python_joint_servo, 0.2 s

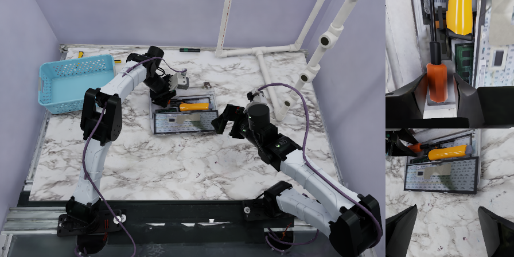R joints 26 49 31 -10 4 33, 265 -162 160, 82 33 -47, 10 -89 -45, 88. L joints -25 139 122 -58 29 60, 445 40 45, 0 -52 -85, -100 -1 1, 37. Camera -190 24 964, 48 -8 -87, -9 -100 4
right.servo_j([0.451, 0.850, 0.533, -0.168, 0.069, 0.569])
right.gripper.move(0.088)
left.servo_j([-0.441, 2.422, 2.123, -1.004, 0.502, 1.052])
left.gripper.move(0.037)

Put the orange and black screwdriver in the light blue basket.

left.servo_j([-0.443, 2.425, 2.130, -1.010, 0.495, 1.052])
left.gripper.move(0.012)
